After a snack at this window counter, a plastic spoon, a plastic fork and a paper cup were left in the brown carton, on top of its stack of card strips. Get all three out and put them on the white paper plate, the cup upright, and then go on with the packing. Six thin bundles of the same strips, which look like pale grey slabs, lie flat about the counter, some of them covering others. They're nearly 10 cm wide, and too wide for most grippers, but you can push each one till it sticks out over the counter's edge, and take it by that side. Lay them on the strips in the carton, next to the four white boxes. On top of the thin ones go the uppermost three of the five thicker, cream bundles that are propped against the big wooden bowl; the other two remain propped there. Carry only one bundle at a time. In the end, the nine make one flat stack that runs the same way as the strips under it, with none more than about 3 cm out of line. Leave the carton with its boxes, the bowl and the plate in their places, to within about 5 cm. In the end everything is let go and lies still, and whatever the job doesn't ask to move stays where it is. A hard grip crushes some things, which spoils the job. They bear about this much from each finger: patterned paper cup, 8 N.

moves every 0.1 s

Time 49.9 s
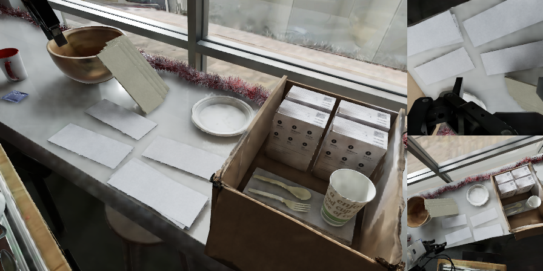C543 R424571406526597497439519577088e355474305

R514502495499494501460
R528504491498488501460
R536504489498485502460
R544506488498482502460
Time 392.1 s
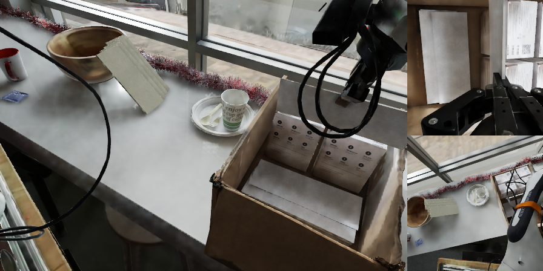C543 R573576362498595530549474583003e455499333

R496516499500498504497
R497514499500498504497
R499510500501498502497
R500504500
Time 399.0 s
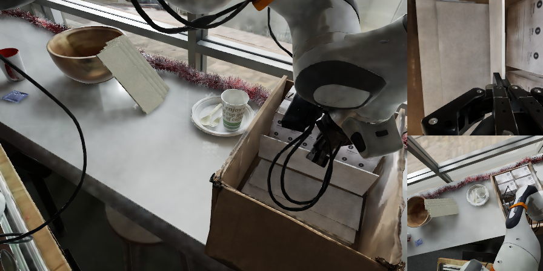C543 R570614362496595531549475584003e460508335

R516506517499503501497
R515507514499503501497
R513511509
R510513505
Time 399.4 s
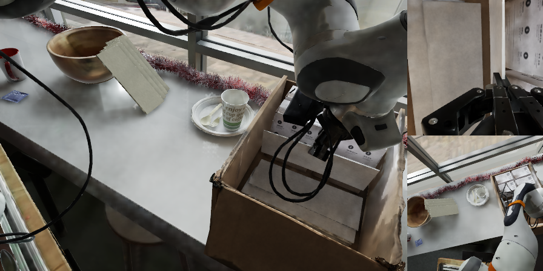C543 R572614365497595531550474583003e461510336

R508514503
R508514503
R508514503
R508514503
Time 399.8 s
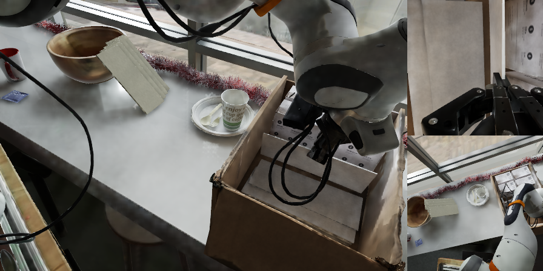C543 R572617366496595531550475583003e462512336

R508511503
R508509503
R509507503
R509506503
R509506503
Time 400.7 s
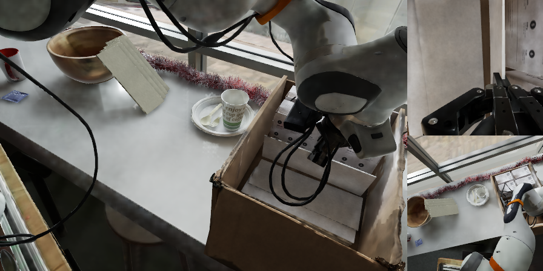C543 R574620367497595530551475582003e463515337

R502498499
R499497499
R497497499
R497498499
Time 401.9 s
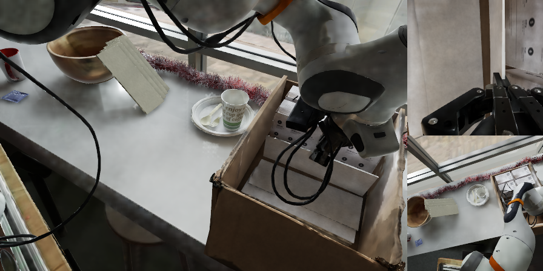C543 R574620366496595530552476582003e464516338

R491499489
R489499487
R488497487
R489497487
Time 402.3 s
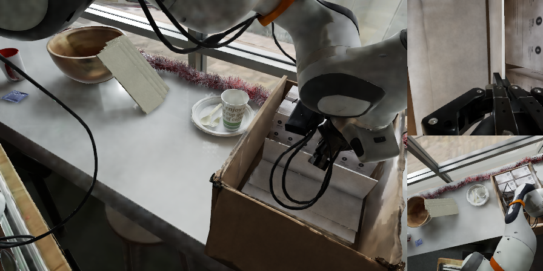C543 R573620364496595530552477582003e463515337

R490497489
R490498489
R490499489
R492499491
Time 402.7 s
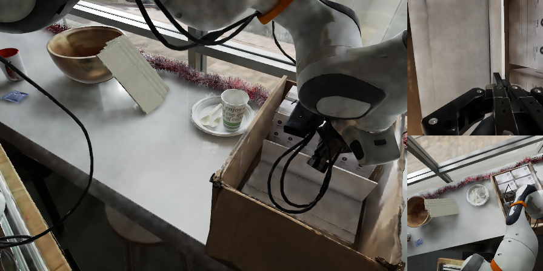C543 R571619362495595530553477582003e462513336

R492500491
R493501490
R493501491
R494501492
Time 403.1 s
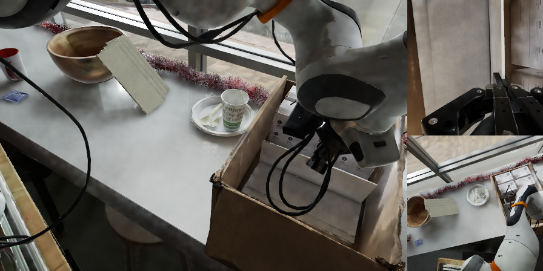C543 R570619361495595531553476582003e462512336

R495501493
R496502494
R496502495499499497497
R496502495
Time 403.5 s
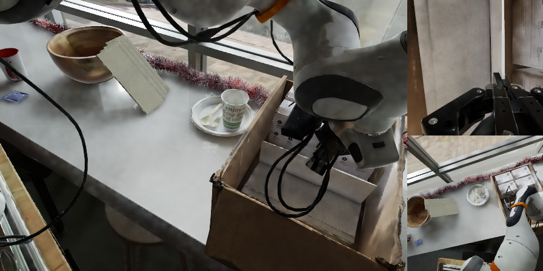C543 R570619360496595530552476582003e461511335

R497501496
R497501497
R498501499
hold
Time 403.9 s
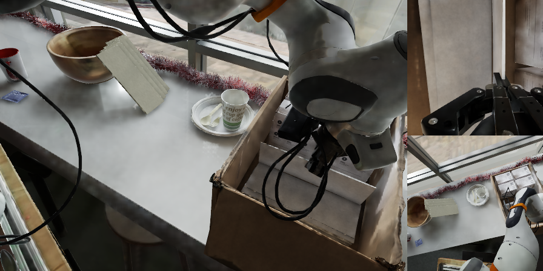C543 R569619359497595530551476582003e461509335

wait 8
R501498502
R502496503
R503492502
R503488502
R502485500
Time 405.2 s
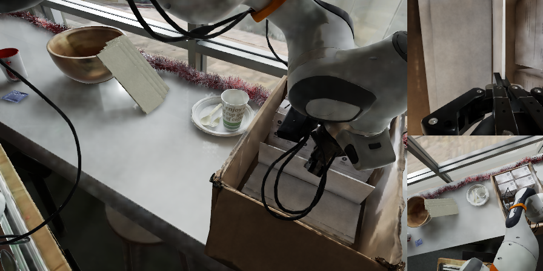C543 R569619359497595530551476582003e460509335

R501482498
R499484496
R497488493
R496491493
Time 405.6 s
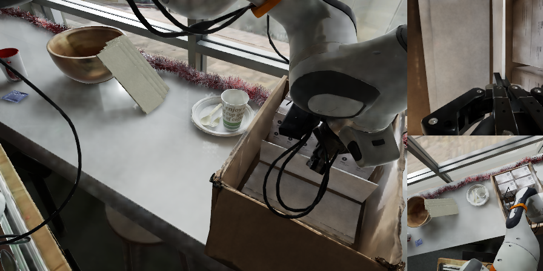C543 R569617359498595530551475582003e460508335

R495493494
R496493496
R497492497
R498491498
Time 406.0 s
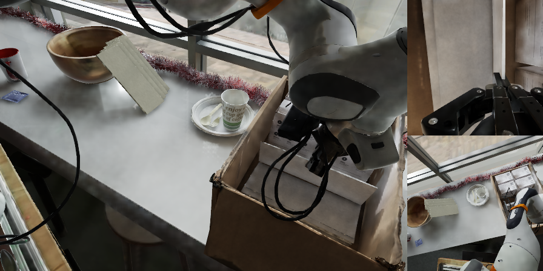C543 R569617358498595530552475582003e460507335

R498491498
R498492498
R498495498
R498498499
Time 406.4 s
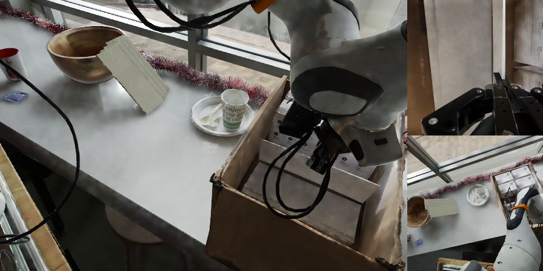C543 R568615357497595530551476582003e459506335

hold
hold
hold
hold
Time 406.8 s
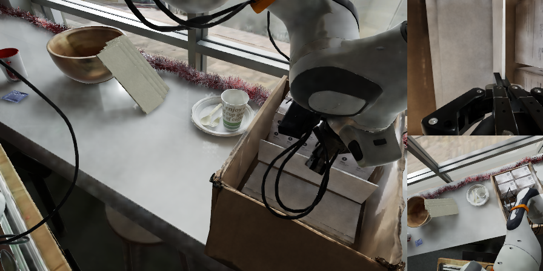C543 R568615357497595530551476582003e459506335

R502501501
R502500501
R502500501
R502500500
R502500500
R502500500
R502502500
R502504500
R502507500
R502509500
R502509500
R502508501
R503507501
R503506501
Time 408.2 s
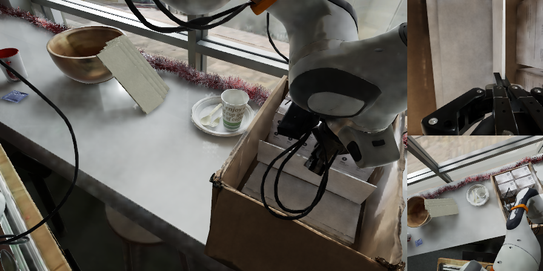C543 R567616357496595530551476582003e459506335

R503506500
R504504500
R505502500
R505501501
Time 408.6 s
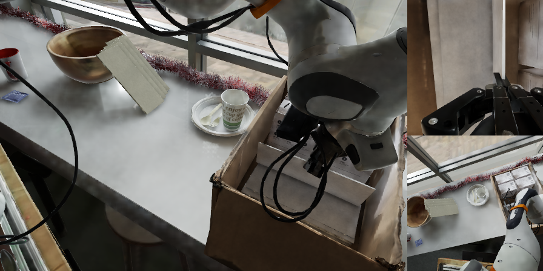C543 R567617357496595529551477583003e460507335

R504499501
R503499501
R502499501
hold
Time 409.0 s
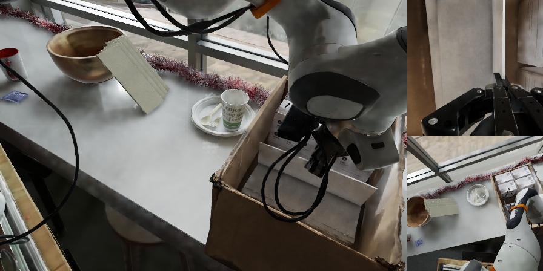C543 R568617357497596529551476583003e460507335

hold
hold
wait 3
R499502499500499500537
R498504497500499500537
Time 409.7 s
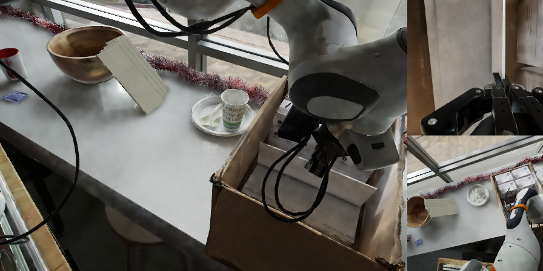C543 R568617357497595530551476583009e460507335

R498506496500499499535
R497508495499499499526
R496509494499499499518
R494510494499499499509
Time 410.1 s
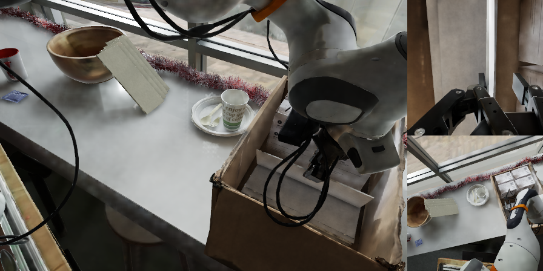C543 R569619356498596529550475583039e460508335

R492510494499499498500
R491509494
R489511492
R487511490499499500500
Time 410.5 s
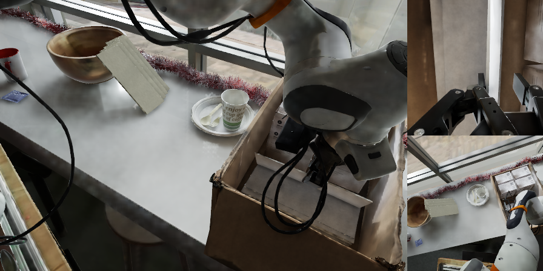C543 R569622355500596528549475584040e460508335

R485514486
R484516484
R484518484499500501500
R484520485497500502500
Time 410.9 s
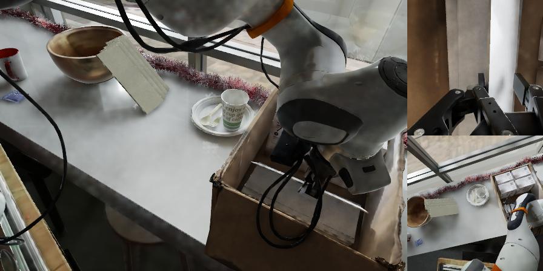C543 R566626350499596527548477584040e460508334

R486521488496500502500
R487522491496500502500
R487519490495500502500
R487517488495499503500
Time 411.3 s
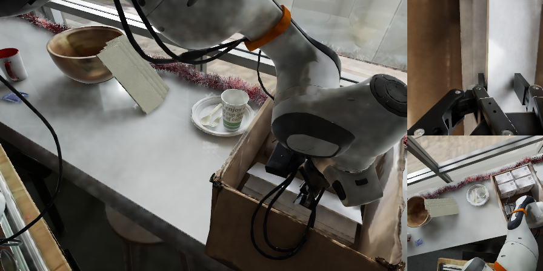C543 R564632347498597525549479584040e461510334

R486501487495499503500
R484489483495499503500
R484464483495500503500
R484441485496500503500
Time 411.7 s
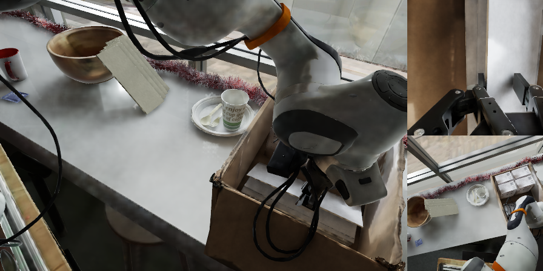C543 R565629345498597523549481585040e460508335

R481421491498500503500
R478411498499500504500
R475434500499500504500
R466441507501499504500
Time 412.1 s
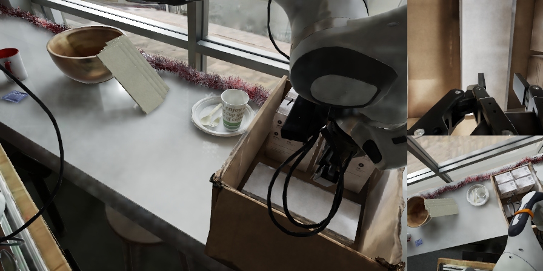C543 R566605345500597524547479586040e454498334

R457446513504498503500
R450456520506496503500
R445462526509494502500
R442470530511493501500
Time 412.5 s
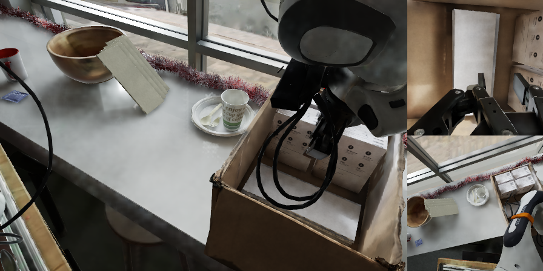C543 R559593350499596529544474586040e446489334

R448480523509494501500
R448487523510494501500
R448491525511494500500
R446493529512493499500
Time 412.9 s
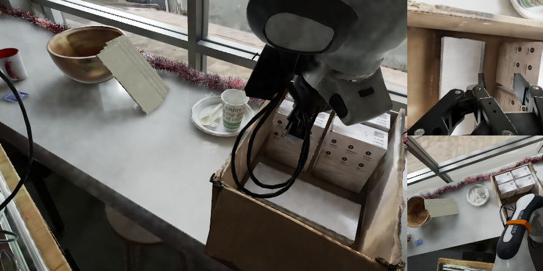C543 R548589359497592540538464585040e439482334

R453494523509495498500
R453494523509495497500
R451494525510495497500
R448494528511494497500
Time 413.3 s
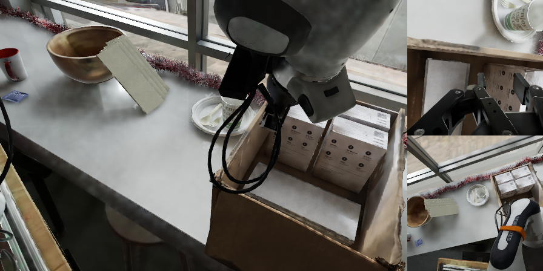C543 R539588368497586550533454582040e434478334

R454495521509495498500
R453496521508495498500
R452496523509496498500
R449497526510496499500
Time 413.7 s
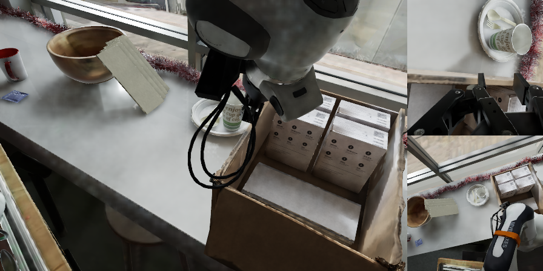C543 R529587376495580559528444578040e429474334

R455498520507497499500
R454499520507497500500
R453499522508497500500
R449500525509497501500
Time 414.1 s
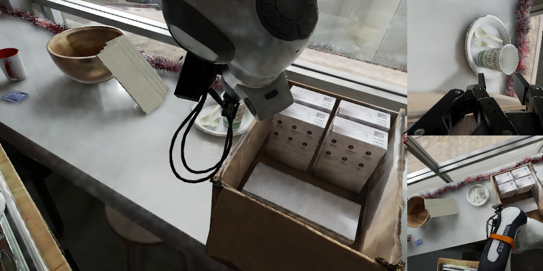C543 R520587384494574567525436573040e425472334

R454500520507497501500
R453500520506498502500
R451500522507498503500
R447501526508498504500
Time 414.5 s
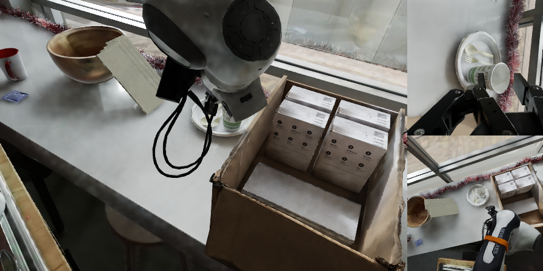C543 R511589391492568573525431568040e422471335

R452500521507498504500
R451501522507498505500
R450501523507498506500
R447502526508499507500
